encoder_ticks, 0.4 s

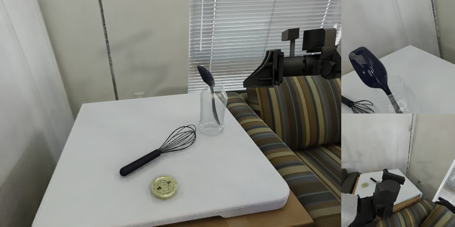R joints -27 131 76 40 -58 2, 535 -109 171, 84 53 -13, 49 -83 -26, 46. Camera 244 468 431, 64 -57 -51, -68 -73 -3
1741,3534,2909,2504,1383,2075,46

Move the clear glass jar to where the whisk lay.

1738,3569,2990,2473,1256,1946,46
